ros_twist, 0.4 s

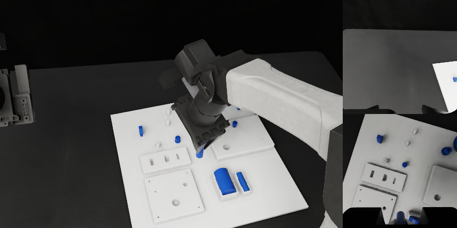R 306 -112 112, 33 16 -93, 42 -91 -1, 13. L 342 251 218, 74 -1 -67, 1 -100 2, 74. Camera -126 4 706, 67 -8 -74, -13 -99 0

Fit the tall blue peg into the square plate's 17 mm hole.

right_twist: {linear: {x: -0.105, y: 0.114, z: -0.005}, angular: {x: -0.04, y: 0.12, z: 0.46}}
right_gripper: {position: 0.000}
left_twist: {linear: {x: 0.000, y: 0.000, z: 0.000}, angular: {x: 0.00, y: 0.00, z: 0.00}}
left_gripper: {position: 0.074}
